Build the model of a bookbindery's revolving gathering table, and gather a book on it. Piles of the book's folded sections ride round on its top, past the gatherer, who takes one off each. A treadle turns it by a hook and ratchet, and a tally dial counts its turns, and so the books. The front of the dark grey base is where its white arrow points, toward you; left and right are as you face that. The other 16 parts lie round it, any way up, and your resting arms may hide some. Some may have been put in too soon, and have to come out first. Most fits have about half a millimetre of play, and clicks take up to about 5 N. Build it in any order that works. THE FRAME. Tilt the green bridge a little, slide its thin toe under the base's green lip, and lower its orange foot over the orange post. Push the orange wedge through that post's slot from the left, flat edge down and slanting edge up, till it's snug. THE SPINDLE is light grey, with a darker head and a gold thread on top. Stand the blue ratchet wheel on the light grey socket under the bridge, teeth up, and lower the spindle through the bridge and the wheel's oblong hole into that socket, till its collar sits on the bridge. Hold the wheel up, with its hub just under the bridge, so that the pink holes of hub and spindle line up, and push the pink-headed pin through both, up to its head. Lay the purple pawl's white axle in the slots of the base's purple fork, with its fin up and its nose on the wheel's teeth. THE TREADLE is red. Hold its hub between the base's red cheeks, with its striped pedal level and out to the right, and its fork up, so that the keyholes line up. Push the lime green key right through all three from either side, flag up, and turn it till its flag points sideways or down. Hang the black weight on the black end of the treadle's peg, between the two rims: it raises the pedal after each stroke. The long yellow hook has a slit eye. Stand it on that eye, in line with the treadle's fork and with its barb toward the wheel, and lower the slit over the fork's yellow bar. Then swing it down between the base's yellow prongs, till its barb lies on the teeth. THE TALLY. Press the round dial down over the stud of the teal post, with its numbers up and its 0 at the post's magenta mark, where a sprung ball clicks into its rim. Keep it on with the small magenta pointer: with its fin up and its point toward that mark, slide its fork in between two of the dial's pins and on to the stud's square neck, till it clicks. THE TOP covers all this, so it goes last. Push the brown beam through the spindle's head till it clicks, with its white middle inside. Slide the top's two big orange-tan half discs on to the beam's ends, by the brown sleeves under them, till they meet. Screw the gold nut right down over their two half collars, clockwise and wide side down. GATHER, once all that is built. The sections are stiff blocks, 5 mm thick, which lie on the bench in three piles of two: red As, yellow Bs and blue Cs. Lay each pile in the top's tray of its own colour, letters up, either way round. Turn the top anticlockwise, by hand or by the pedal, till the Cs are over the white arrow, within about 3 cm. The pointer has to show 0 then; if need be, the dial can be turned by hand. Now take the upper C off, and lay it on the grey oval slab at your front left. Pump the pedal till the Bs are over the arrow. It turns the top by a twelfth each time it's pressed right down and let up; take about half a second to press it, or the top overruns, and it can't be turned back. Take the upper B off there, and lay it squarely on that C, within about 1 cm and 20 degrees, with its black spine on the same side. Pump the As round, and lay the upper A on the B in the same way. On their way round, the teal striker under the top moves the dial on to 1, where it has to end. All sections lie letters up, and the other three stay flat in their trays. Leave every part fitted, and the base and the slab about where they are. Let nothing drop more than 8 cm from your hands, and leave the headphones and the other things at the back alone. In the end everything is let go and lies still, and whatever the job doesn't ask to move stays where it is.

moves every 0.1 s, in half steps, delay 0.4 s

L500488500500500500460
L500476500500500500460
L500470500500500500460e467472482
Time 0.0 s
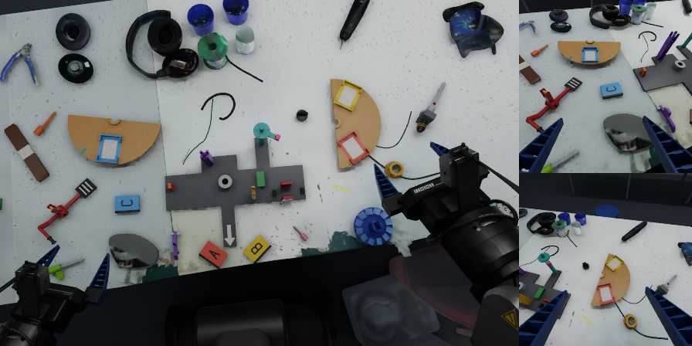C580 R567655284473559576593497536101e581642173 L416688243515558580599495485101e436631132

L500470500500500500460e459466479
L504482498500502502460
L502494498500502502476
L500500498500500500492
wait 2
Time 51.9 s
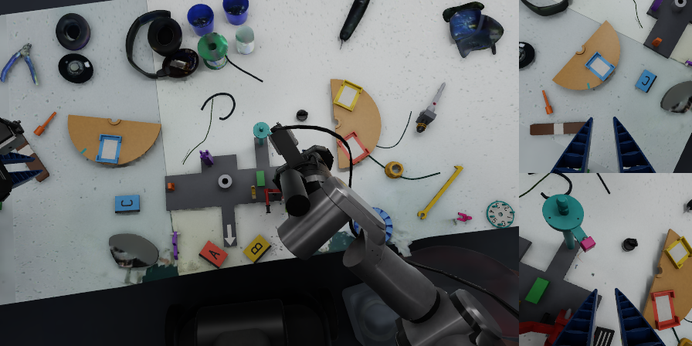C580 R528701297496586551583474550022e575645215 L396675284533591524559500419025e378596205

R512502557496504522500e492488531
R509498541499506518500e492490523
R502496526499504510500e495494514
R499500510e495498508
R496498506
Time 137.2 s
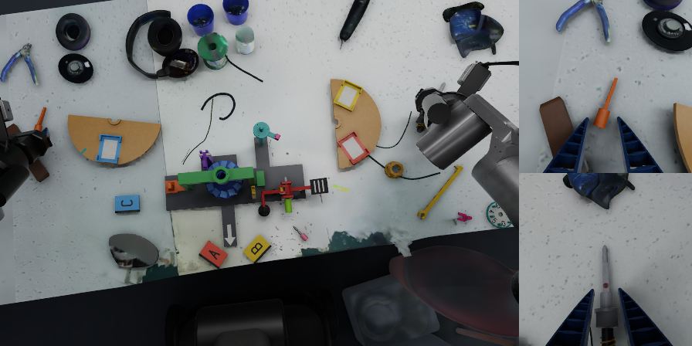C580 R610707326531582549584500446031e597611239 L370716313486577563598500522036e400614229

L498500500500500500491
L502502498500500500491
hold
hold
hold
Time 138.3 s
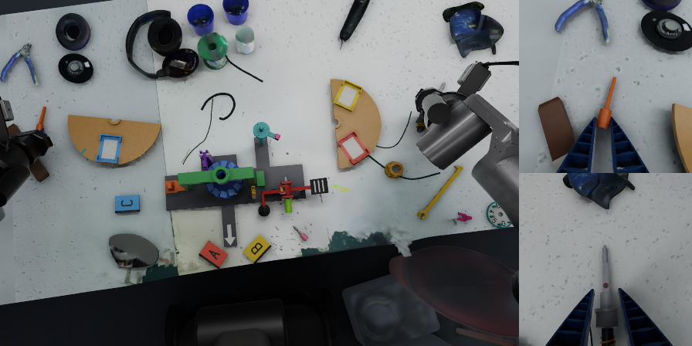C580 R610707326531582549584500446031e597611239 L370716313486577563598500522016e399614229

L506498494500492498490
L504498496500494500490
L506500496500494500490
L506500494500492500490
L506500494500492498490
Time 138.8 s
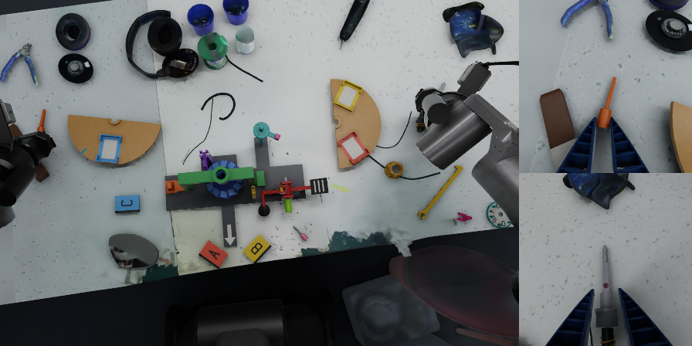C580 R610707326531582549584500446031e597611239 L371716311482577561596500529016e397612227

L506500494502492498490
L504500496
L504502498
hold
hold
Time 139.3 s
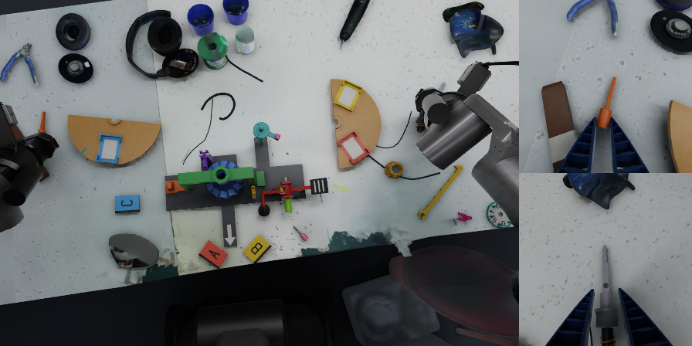C580 R610707326531582549584500446031e597611239 L372716310478577560594500535016e395611227

hold
L500500500500500500515
L500500500500500500515
L500500500500500500510
hold
hold
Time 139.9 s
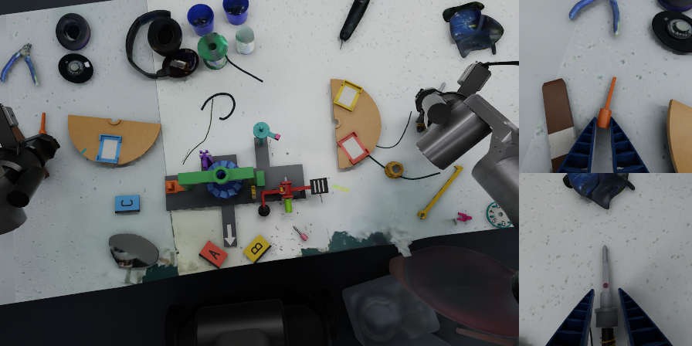C580 R610707326531582549584500446031e597611239 L373716309477577560593500536018e395611226

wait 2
L500500500498510500500
L500500502496522500500
L498498502496526500500
L498498502498526502500
L498500502498526502500
L498500500496526500500
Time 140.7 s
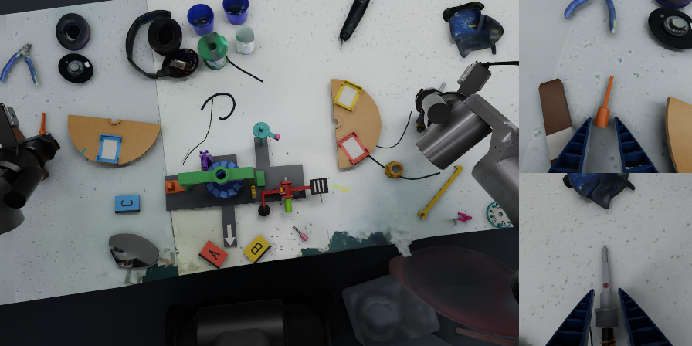C580 R610707326531582549584500446031e597611239 L373716309481577560595499531029e395611226

L498500500498516500500
hold
hold
hold
hold
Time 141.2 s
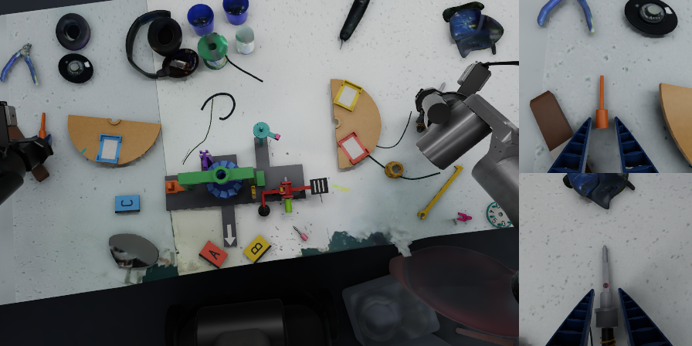C580 R610707326531582549584500446031e597611239 L373716310495579561600500509029e397612227

L502500500500500500477
L500500500500500500477
L500500500500500500489
L498498500500500500493
L500500500500500500493
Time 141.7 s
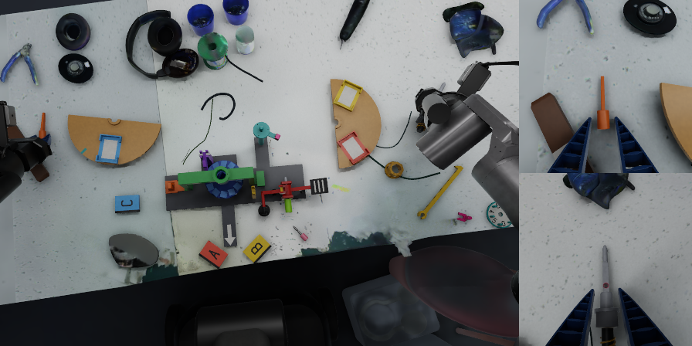C580 R610707326531582549584500446031e597611239 L373716310495579561600500508024e397612227

L500500500500500500493
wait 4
L500488500
L500476500
L498468502
L498480502
L500480502
L500476500
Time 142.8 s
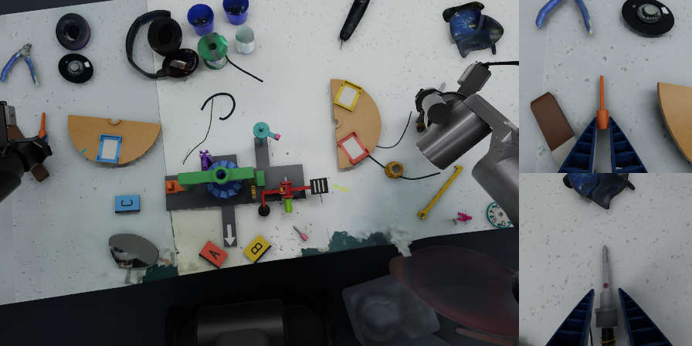C580 R610707326531582549584500446031e597611239 L373715310495579561600500508014e396611227

L498468502
L498470500
L498470500
L498480500
L498490502
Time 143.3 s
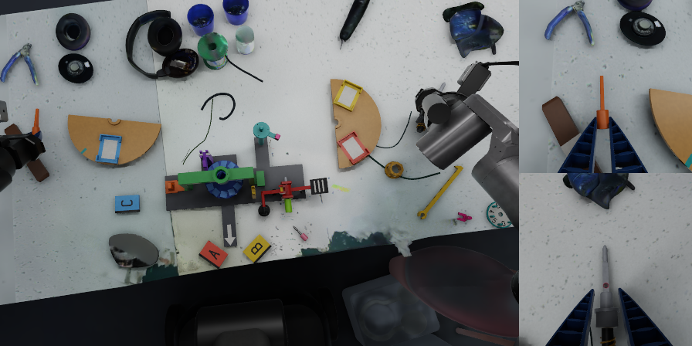C580 R610707326531582549584500446031e597611239 L373709310495579561600500508014e392603227

hold
hold
hold
L506500500500502500490e500500502
L526502506500510500490e502502502
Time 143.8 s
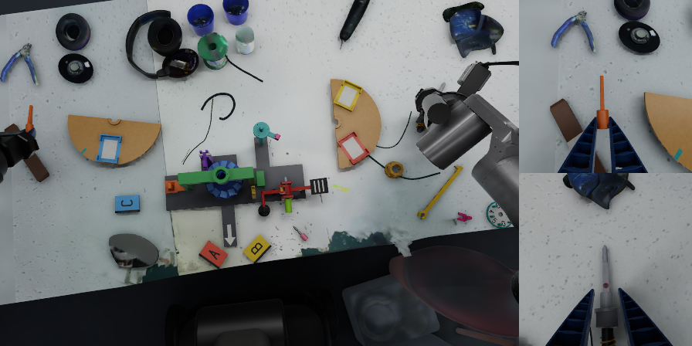C580 R610707326531582549584500446031e597611239 L373704310495579561600500508014e390598226

L553504512502520496490e504508502
L583504516502532494490e506516500
L597504513505540492490e506520500
L612502510507548492490e508524501
L618504501505552492490e508528499
L623502491506556494490e510530499
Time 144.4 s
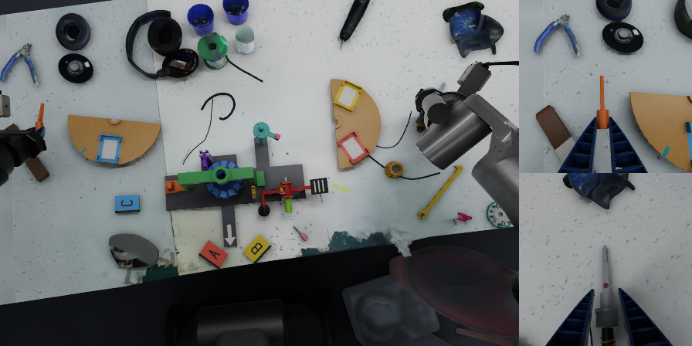C580 R610707326531582549584500446031e597611239 L380704311503578562600499496014e391599227

L618500481508558495490e508530495
L613502468506558496490e510532495
L597504457506558498490e511532493
L582504450506556498490e509532491
L564508445506552500490e509532489
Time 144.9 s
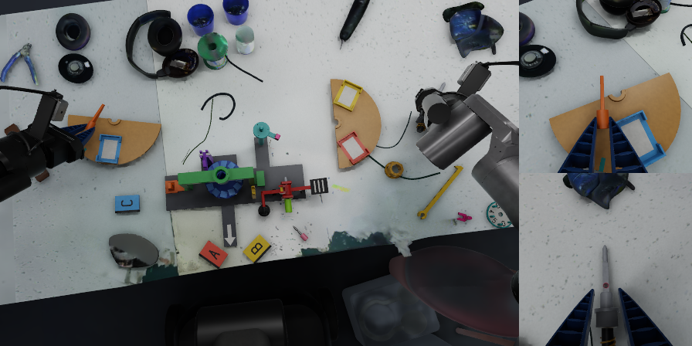C580 R610707326531582549584500446031e597611239 L410705311536574556586496450014e393605226

L547510439506550502490e509532489
L533514438504546502490e509530489
L517518439502540504490e509528489
L508518440500534504490e507526488
L500516446498530504490e507522488
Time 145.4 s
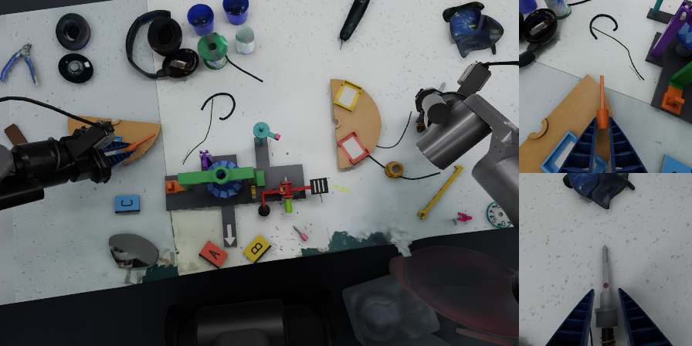C580 R610707326531582549584500446031e597611239 L432706298560572533549500413014e395613224

L493516453498524504490e507520490
L493514461498518502490e505516490
L494512469498512502490e503512492
L495506484498506502490e500506494
L500502494e500502498
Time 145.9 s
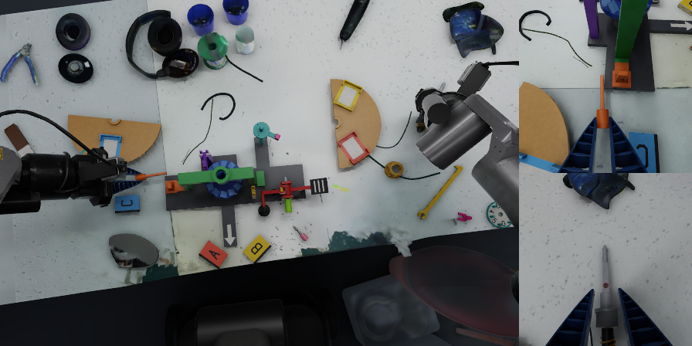C580 R610707326531582549584500446031e597611239 L435710282565575511516501401014e397619222

hold
hold
hold
hold
L506500500
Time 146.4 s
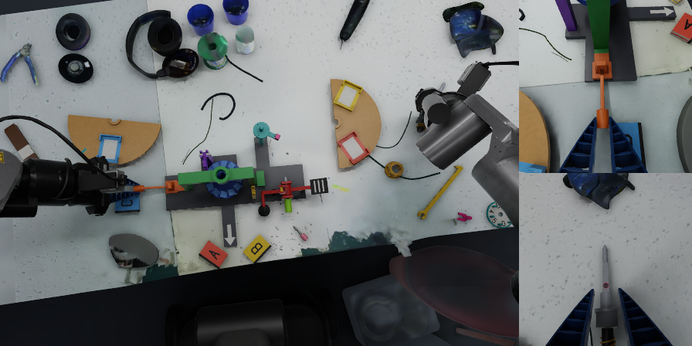C580 R610707326531582549584500446031e597611239 L434712277564577505508500400014e397621220

L510500501
L512502501
L508502499
L508502499
L506502498
L506502498
L508502499
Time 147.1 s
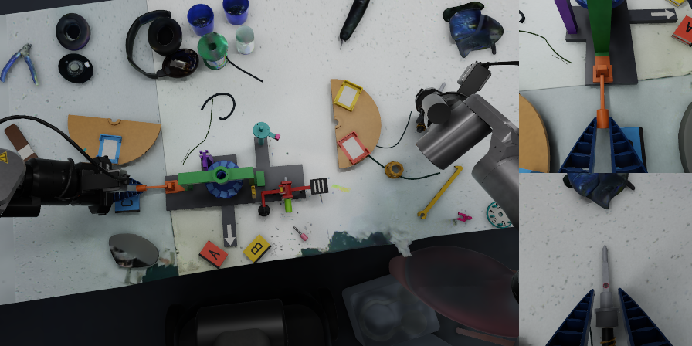C580 R610707326531582549584500446031e597611239 L436712277564576505508500400014e397621220

L508502499
L506502500
L508502501
L508502501
L510500501
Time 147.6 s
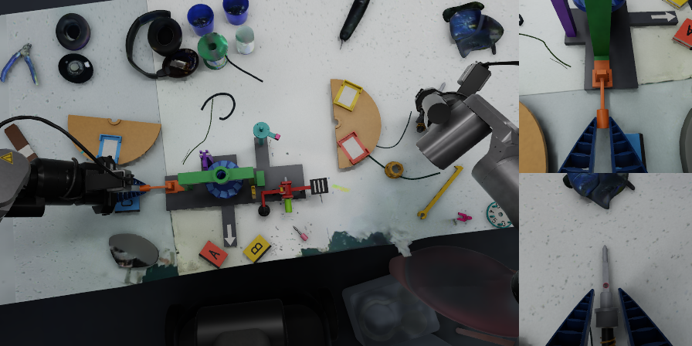C580 R610707326531582549584500446031e597611239 L437713277564576505508500400014e397622220

L510500501
L508500501
hold
hold
hold
